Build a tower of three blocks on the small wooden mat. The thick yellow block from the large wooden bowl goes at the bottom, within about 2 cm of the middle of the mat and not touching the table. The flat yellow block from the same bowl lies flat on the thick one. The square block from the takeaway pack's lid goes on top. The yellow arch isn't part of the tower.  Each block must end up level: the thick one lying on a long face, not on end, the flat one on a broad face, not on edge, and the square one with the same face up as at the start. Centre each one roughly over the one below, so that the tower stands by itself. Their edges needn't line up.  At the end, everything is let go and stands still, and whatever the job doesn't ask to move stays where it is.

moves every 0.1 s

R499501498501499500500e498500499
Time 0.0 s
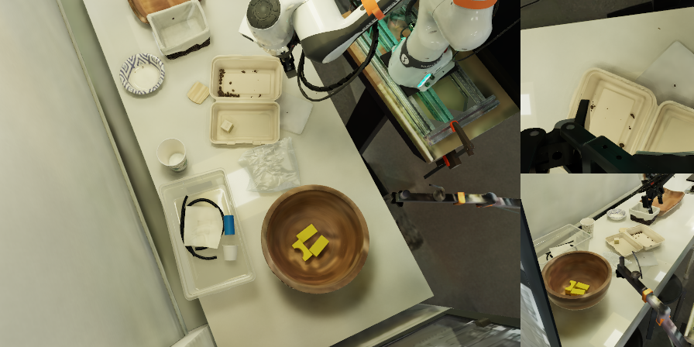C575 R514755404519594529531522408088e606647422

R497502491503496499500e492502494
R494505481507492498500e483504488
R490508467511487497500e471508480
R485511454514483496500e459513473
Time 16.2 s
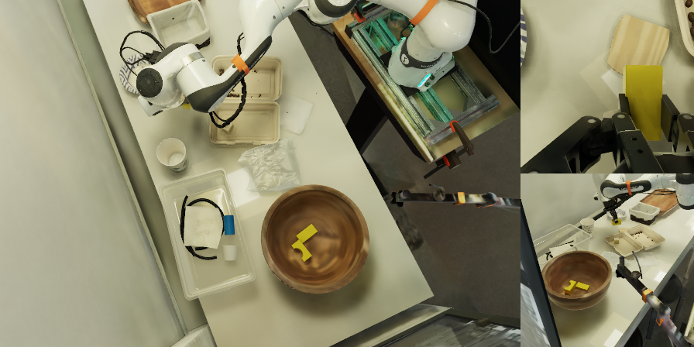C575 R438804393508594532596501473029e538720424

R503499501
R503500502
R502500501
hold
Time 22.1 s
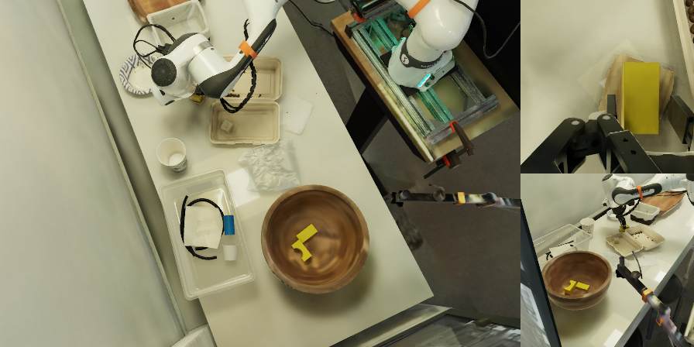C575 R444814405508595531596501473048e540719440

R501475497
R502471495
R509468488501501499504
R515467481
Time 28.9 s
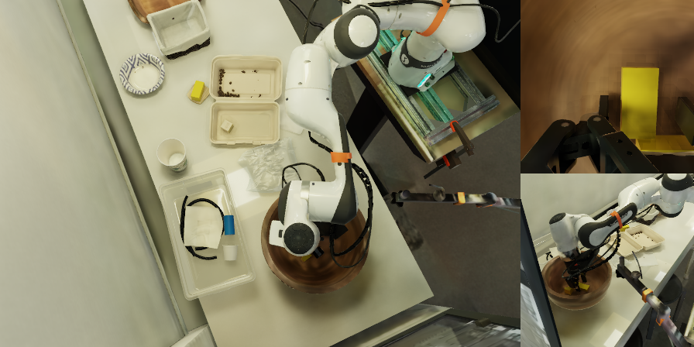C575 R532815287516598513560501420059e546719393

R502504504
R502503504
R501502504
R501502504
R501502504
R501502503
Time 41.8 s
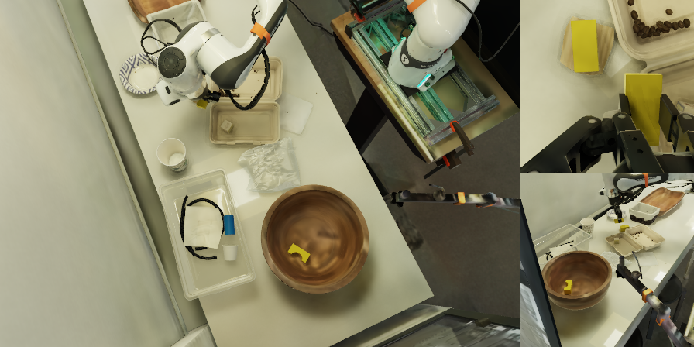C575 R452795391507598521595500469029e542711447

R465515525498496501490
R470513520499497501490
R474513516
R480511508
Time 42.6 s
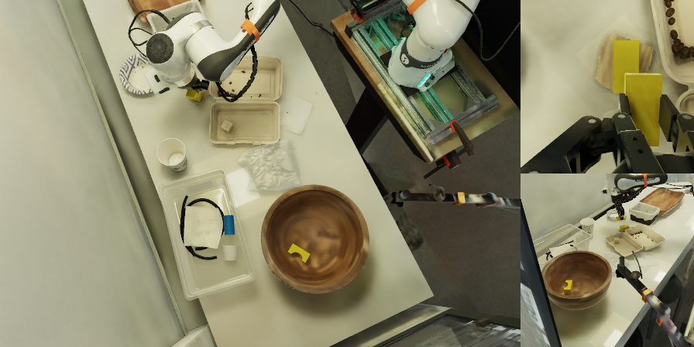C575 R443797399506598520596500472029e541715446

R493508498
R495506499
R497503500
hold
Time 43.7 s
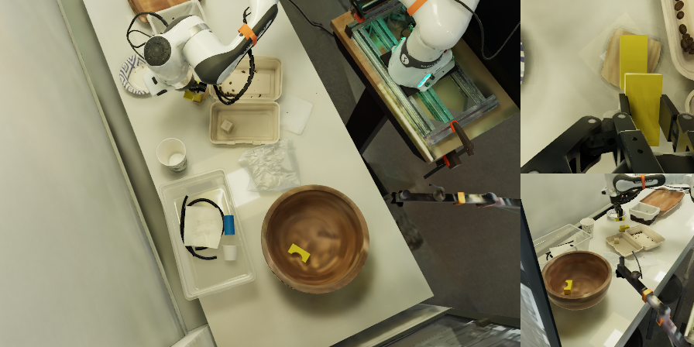C575 R442799398505598519596500472029e541717444

R502499501
R502499501
R504503509
R507506516
R508509522
R508510525
R506513521
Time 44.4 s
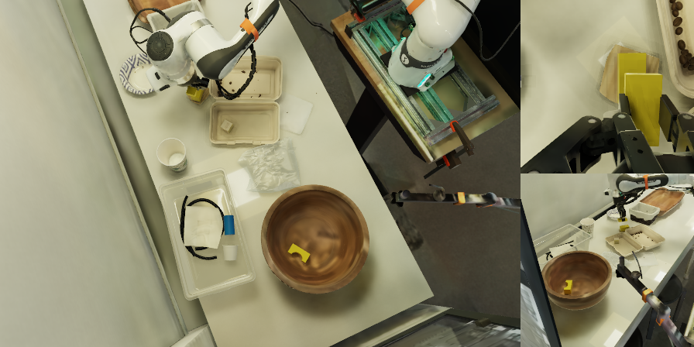C575 R443801404506598520596500471029e542717448

R505515516
R504516509
R503517505
R501517502
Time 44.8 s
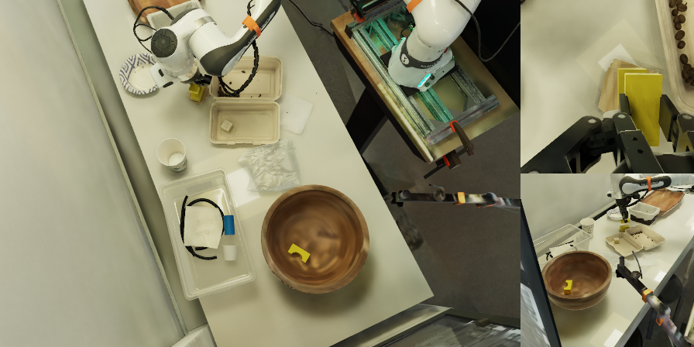C575 R445804407506598520596500472029e543717452

R500516501
R500515501
R499514501
R499513501
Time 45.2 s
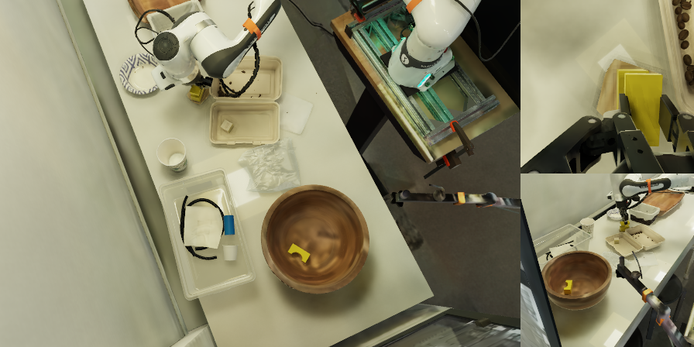C575 R445808407506598520596500472029e543719452

R499512501
R499511501
R499510501
R499508501
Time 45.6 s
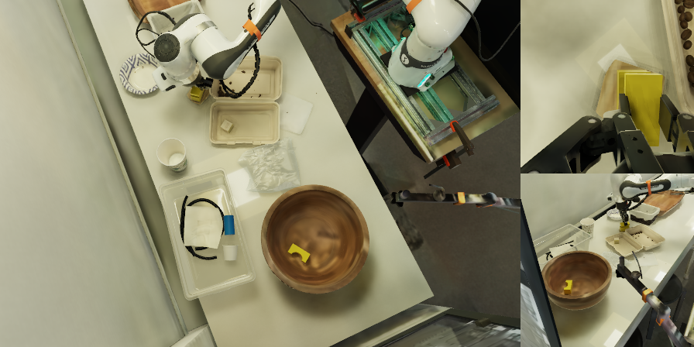C575 R445809407506598520596499473029e543720452

R499507501
R498506501
R498505501
R499505501
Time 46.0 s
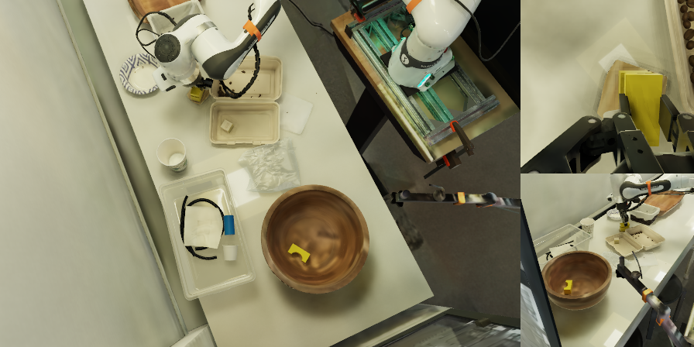C575 R445810407506598520596500473029e543720452

R500503500
hold
hold
hold
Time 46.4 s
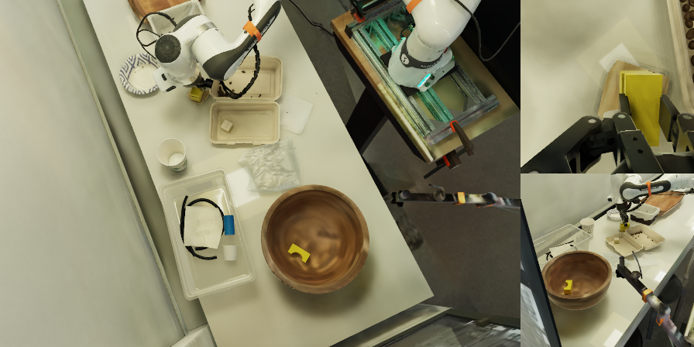C575 R445811407505598520596500472029e543720452

hold
R500499500500500500519
R500499500500500500519
R500499500500500500519
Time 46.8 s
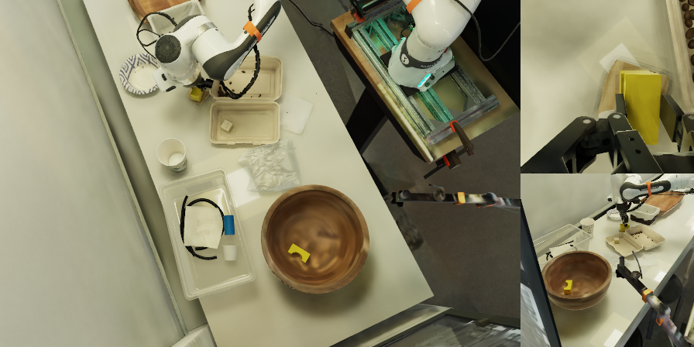C575 R445811407505598520596500472039e543720452

R500499500500500500513
hold
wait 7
R500495500
R500491500
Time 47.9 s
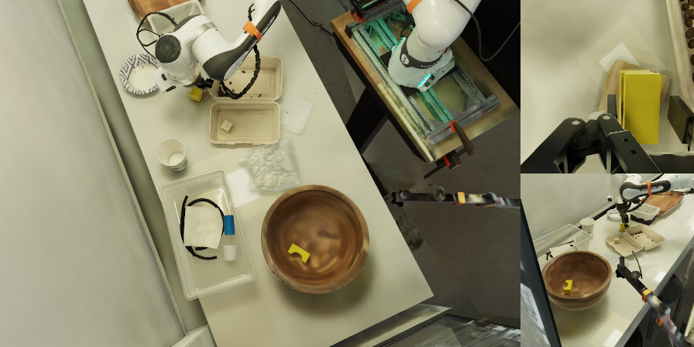C575 R445811407505598519596500472048e543720452

R500485499
R500480499
R502474499500497499500
R504469499501494498500
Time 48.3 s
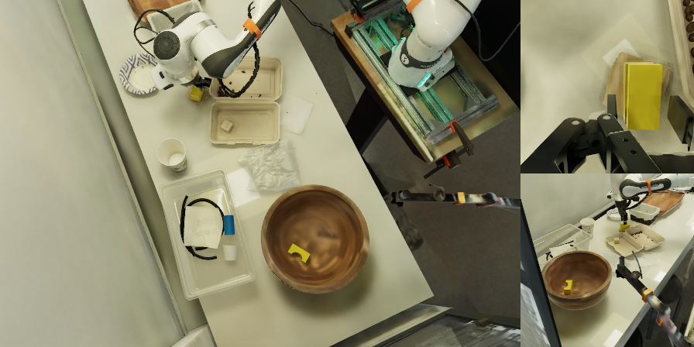C575 R443806405503598518596502472048e543719452

R508470497500487498500
R511473496499481497500
R515480495498473497507
R517486495498468497507
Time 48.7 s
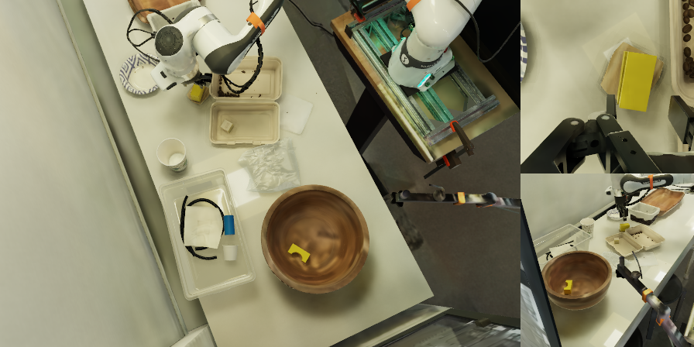C575 R444799403500598517599502490052e544715454

R520491491496461497509
R521494487495457498500
R527495478494454497505
R532495471494452497500
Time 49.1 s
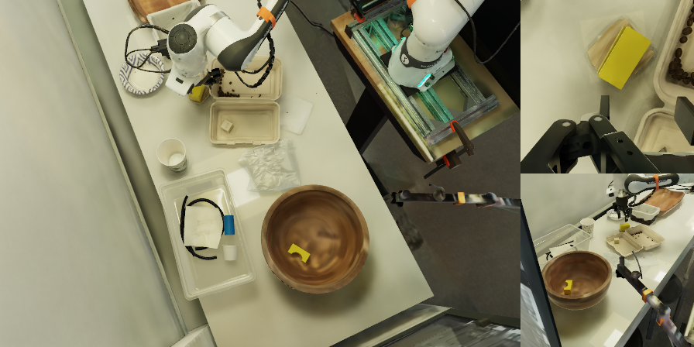C575 R451797398497599511595499530059e547714461

R538497462494454497500
R541499456494456497500
R539503458494462496500
R535507463494466496500
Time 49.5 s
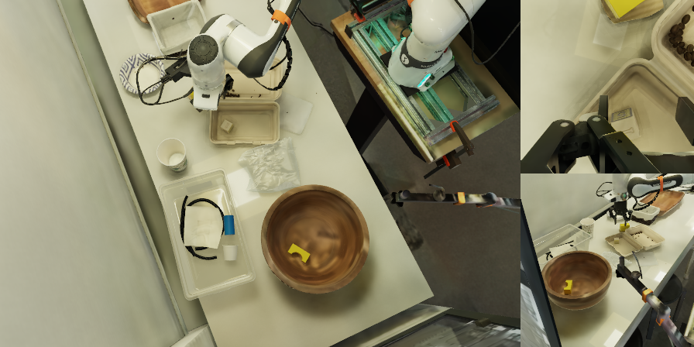C575 R462798386496600506576499566060e549713464

R528509470494472496500
R523510475494476496500
R518510480495480496500
R514509482495483497500
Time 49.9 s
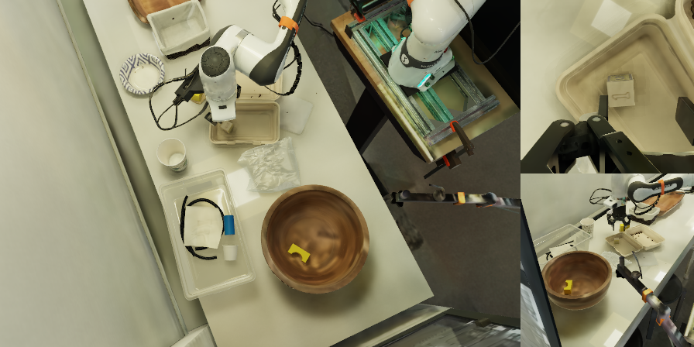C575 R470801378499600503559498581060e549715464

R508506488496488498500
R503503492496492498500
R499501496497495499500
R497500498497496499500
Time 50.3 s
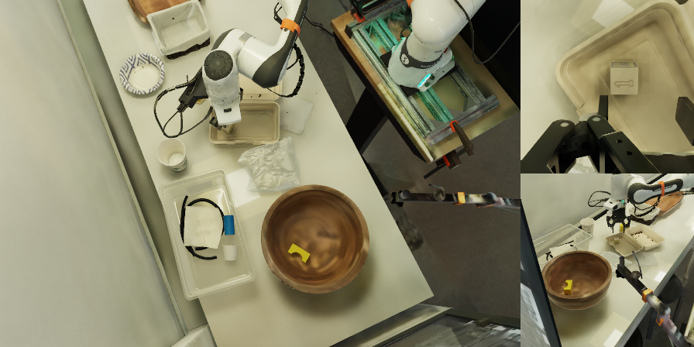C575 R472802376500600502554498584060e549716465

R497500498497497499500
R497500498497497499500
R498500498498498499500
R498500498e500500499
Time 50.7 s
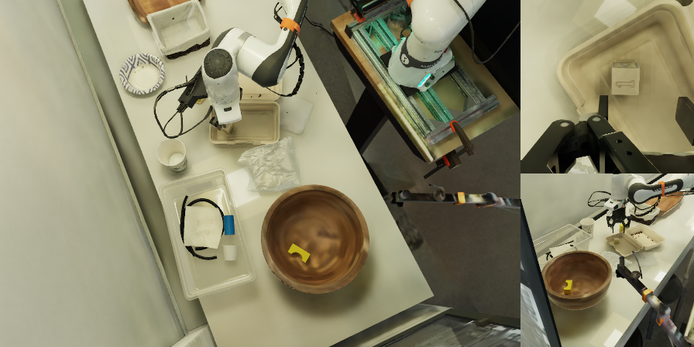C575 R472802376500600501552500585060e549716465

R498500498
R499499499
hold
hold
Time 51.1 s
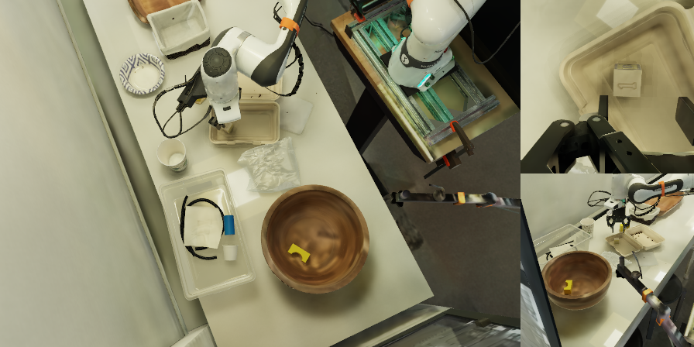C575 R471802376500600500552500586060e549717465

hold
hold
hold
hold
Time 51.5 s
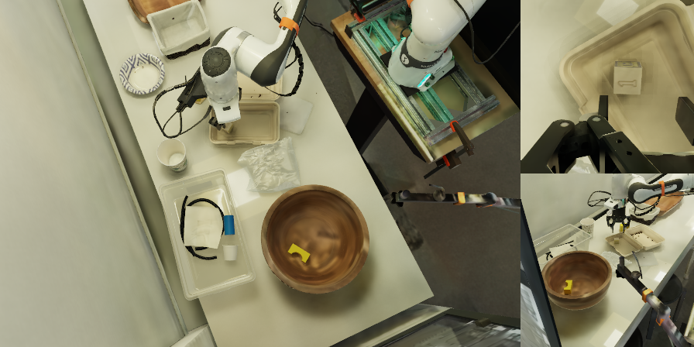C575 R472802376500600499552500585060e549717465

hold
hold
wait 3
R499506501
R498512500
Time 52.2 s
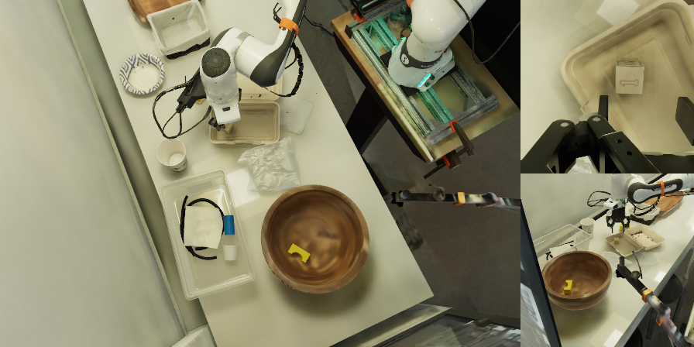C575 R471802376501600500552500585060e548717464

R497518499
R495520498
R495521497
R495520497
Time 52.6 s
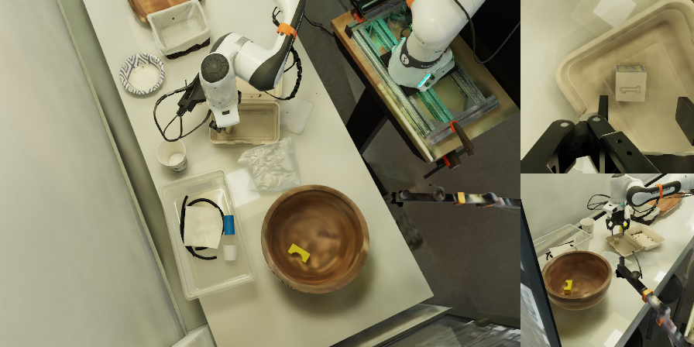C575 R471807376502600501552499585060e548718463

R495519497e497504496
R495519498499501502500e498504496
R496518499
R497515500
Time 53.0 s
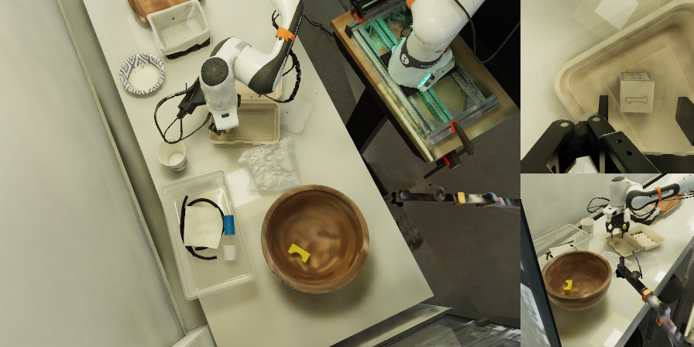C575 R471812375502600500553499585060e547719462

R497513499
R497512498
R498512498
R498512498
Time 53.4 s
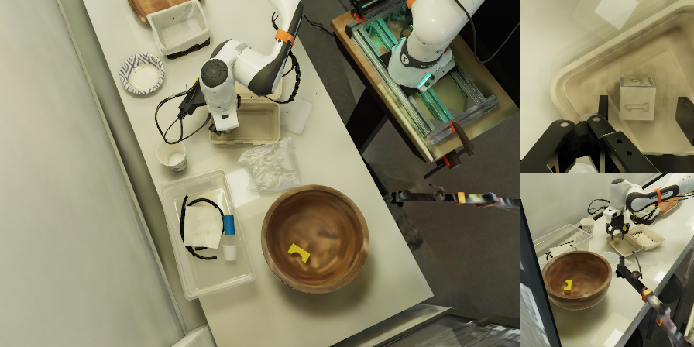C575 R471814376502600500553499585060e547719462

R498512498e498501496
R497512497e498500496
R498510498
R499506499
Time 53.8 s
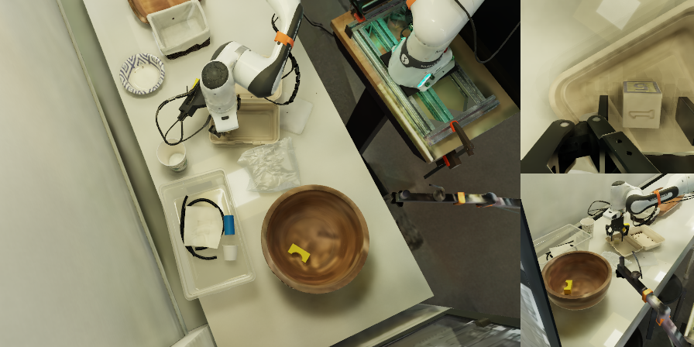C575 R470817375502600499553500585060e546719461

R499503499
hold
hold
hold
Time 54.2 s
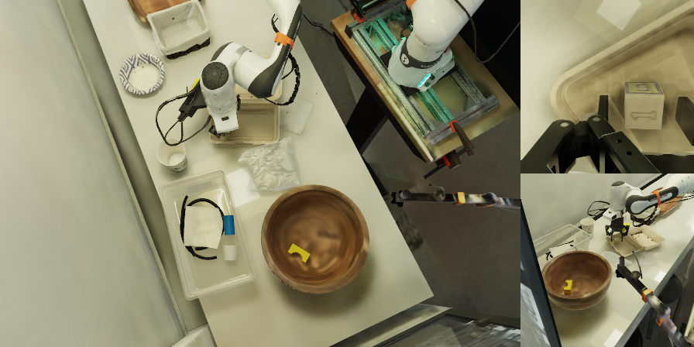C575 R470818375501600499553500585060e546719461

hold
hold
hold
hold
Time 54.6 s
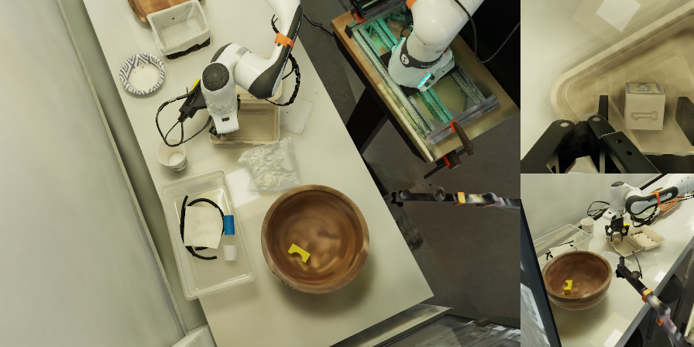C575 R470818375501600500553500585060e546719460

hold
R500500500500500500460
R501500500500500500460
R501500500500500500460
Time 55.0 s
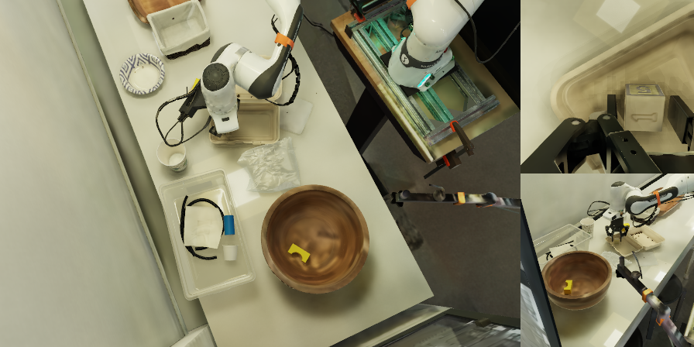C575 R470818375500600500553500585043e546719460

R501500500500500500460
R501500500500500500462
R502500500500500500470
R502500500500500500470
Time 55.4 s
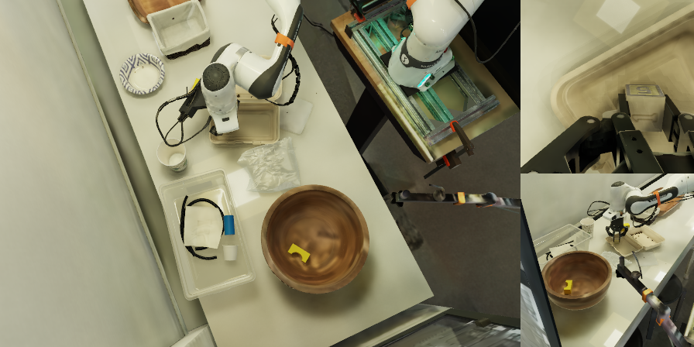C575 R470818375500600500552500585030e546719460

R502500500500500500470
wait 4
R501493500
R500486500
R500476501
R499467503
R494460513500498499490
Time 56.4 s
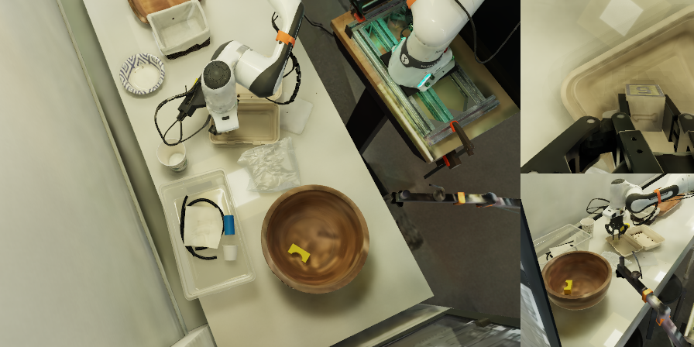C575 R468813374498600500552501585030e547717461

R490458522501497498490
R481463536501493497490
R473469547500489497490
R468471551500488496490
